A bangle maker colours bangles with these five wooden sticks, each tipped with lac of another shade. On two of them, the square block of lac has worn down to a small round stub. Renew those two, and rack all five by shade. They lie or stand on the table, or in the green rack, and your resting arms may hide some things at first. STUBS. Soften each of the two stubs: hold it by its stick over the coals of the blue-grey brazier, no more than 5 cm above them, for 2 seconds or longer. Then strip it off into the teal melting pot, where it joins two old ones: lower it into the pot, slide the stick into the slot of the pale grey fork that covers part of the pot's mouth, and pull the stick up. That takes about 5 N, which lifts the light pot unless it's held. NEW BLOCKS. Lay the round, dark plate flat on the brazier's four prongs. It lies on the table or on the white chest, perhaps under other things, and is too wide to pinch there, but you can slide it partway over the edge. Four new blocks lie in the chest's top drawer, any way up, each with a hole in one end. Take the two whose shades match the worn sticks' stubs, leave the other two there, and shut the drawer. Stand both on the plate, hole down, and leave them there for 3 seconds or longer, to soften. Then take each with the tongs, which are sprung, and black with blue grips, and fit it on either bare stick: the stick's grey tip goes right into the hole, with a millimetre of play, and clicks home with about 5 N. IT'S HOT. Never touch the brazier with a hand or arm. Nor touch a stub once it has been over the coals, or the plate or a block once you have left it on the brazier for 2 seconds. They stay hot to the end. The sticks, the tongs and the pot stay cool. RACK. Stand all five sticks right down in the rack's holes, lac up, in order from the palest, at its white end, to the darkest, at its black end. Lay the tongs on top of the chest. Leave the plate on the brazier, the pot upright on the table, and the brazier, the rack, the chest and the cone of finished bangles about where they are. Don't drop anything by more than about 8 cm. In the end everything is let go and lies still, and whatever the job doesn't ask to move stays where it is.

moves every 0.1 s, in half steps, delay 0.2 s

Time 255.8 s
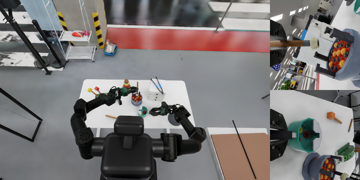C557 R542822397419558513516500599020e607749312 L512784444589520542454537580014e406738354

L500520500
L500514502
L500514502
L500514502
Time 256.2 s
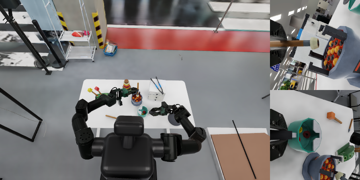C557 R542822397419558513516500599020e607749312 L513788444588521542453537581014e407739354

L500516500
L499512502
L500506502
hold
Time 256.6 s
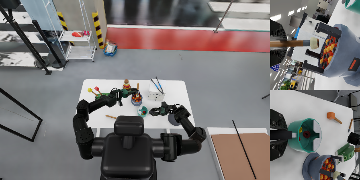C557 R542822397419558513516500599020e607749312 L513791444588521542453537581014e409741354

hold
hold
hold
hold
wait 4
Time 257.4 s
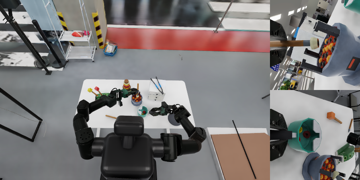C557 R542822397419558513516500599020e607749312 L513791444588521542453537580014e409741354

hold
hold
hold
hold
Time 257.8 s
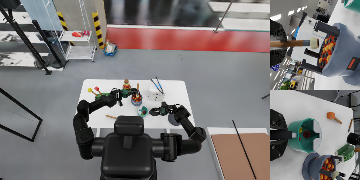C557 R542822397419558513516500599020e607749312 L513791444588521542453537580014e409741354

hold
hold
hold
hold
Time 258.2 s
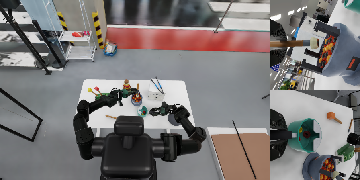C557 R542822397419558513516500599020e607749312 L513791444588521542453537581014e409741354

hold
hold
hold
hold
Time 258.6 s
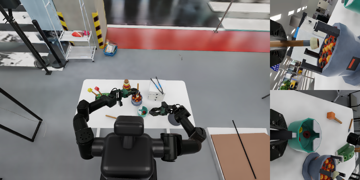C557 R542822397419558513516500599020e607749312 L513791444588521542453537581014e409741354

hold
hold
hold
hold
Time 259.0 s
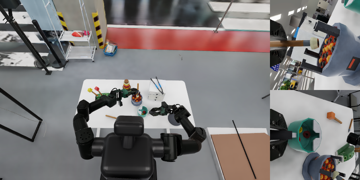C557 R542822397419558513516500599020e607749312 L513791444588521542453537581014e409741354

hold
hold
hold
hold
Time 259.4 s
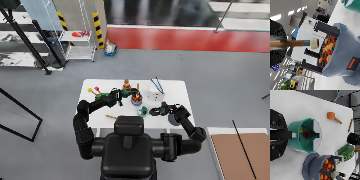C557 R542822397419558513516500599020e607749312 L513791444588521542453537581014e409741354

L500486500
L500472500
L498460500
L498456500
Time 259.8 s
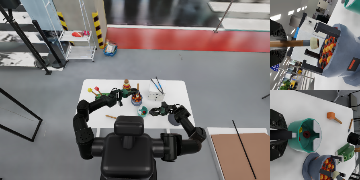C557 R542822397419558513516500599020e607749312 L513790444588521542453537580014e409740354

L506464480506510501490
L512472462510520500490
L516484445513524501490
L520490436515526501490
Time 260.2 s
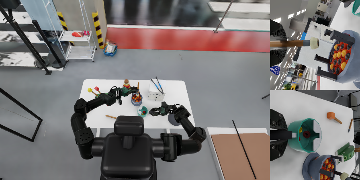C557 R542822397419558513516500599020e607749312 L514783441590519538458534584014e405737354

L515494451508518500490
L521504456508516500490
L528510444513522501490
L526512451508518500490
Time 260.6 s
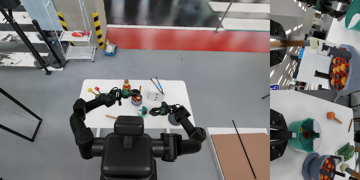C557 R542822397419558513516500599020e607749312 L518781430595517525471527592014e404737353

L526516453510518500490
L533518445515522501490
L528518454509518502490
L528518454509518502490
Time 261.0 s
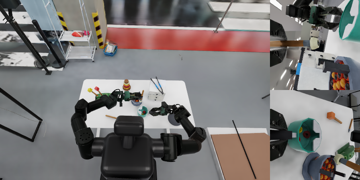C557 R542822397419558513516500599020e607749312 L523783420598516512486517597014e406739354

L530518450513520501490
L528518452511518502490
L522518464509514502490
L519514469508512500490
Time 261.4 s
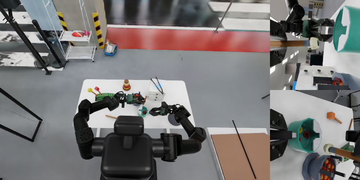C557 R542822397419558513516500599020e607749312 L530786409599516499500509600014e411741354

L516512472506510501490
L512512479504508501490
L509508484504508501490
L506506490
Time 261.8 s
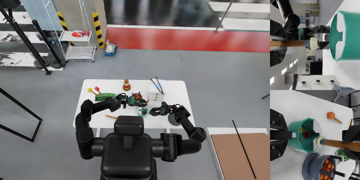C557 R542822397419558513516500599020e607749312 L533789403598517491508503600014e414742355

L504506493502502500490
L506508490502504500490
L505510487502506501490
L506508488504506501490
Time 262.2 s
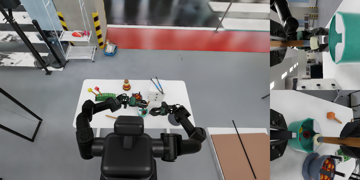C557 R542822397419558513516500599020e607749312 L535790401598517488512501599014e415743355

L504506491
L503504495
hold
hold
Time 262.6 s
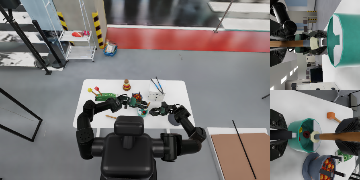C557 R542822397419558513516500599020e607749312 L535791399597518485515499599014e417743355

hold
L499514496
L497526495499500496490
L491544498
L488552503
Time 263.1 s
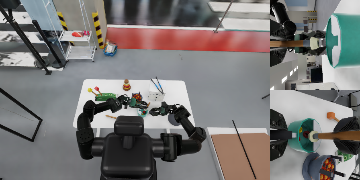C557 R542822397419558513516500599020e607749312 L536793398597517485515499599014e418745355

L489550505
L489546505
L481530504
L473514506
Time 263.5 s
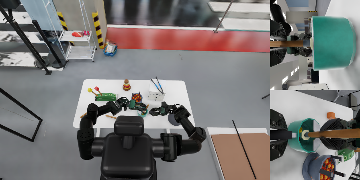C557 R542822397419558513516500599020e607749312 L534802398597516485516499599014e422750352

L467502510
L465502510
L469502509
L475500506
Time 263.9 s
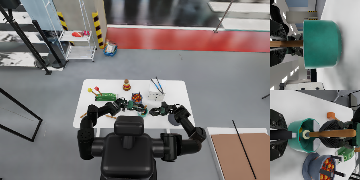C557 R542822397419558513516500599020e607749312 L529805399597516485515499599014e422752351

L475500508
L475500506
L487490505
L495484503
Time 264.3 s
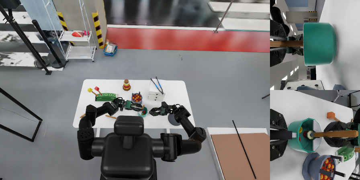C557 R542822397419558513516500599020e607749312 L524805399598516485515499599014e420751351

L502478501
L502478501
L500478502
L502474501
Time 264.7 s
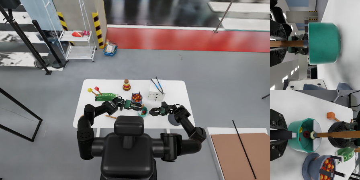C557 R542822397419558513516500599020e607749312 L523802400598516485515500599014e417750351

R504504501 L504472501
L502476501
L500478502
L500478502
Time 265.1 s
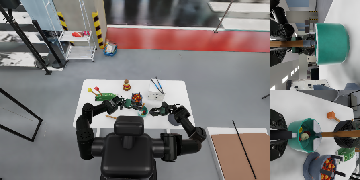C557 R543823397420558513516500599020e607749312 L524798400598516485515499599014e414747352

L502472501
L504468501
L504466501
L502468501
